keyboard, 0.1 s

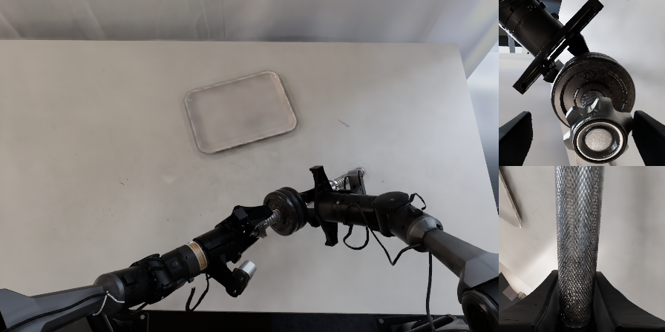R 99 825 279, -65 69 31, 22 56 -80, 24. L 11 758 212, 76 41 50, -29 91 -31, 78. Camera 930, -1 91 41, 100 1 0

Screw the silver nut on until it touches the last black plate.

R> d1 x24 L> k12 q7 l8
